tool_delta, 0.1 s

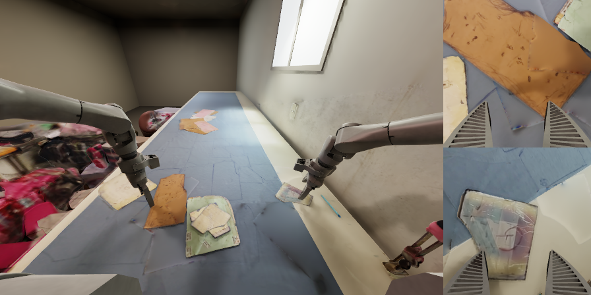R 438 562 526, 5 96 29, 51 -28 82, 102. L -352 529 440, 1 100 0, 73 0 -69, 94. Base. Camera 611, 0 50 87, 100 0 0

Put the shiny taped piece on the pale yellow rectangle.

R493507497508497499501 L500500500500500500501 B500500500
